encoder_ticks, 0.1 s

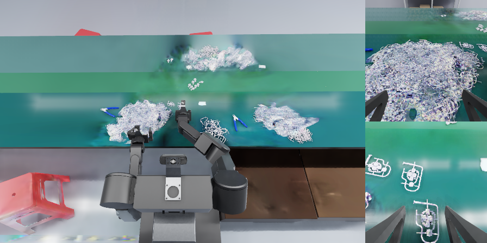R joints -42 2 59 -59 -42 -47 35, 600 -31 20, 72 -2 -69, -2 -100 1, 55. L joints -4 -5 1 104 5 0 -31, 447 227 80, 94 -1 -35, 0 -100 1, 99. Camera -140 -39 1237, 48 1 -88, 0 -100 -1
1571,2071,2718,1376,1572,1519,2450,55,2004,1994,2057,3236,2107,2053,1694,99

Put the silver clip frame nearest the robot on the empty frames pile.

1582,2069,2713,1386,1567,1522,2440,56,2005,1992,2058,3239,2109,2053,1690,99
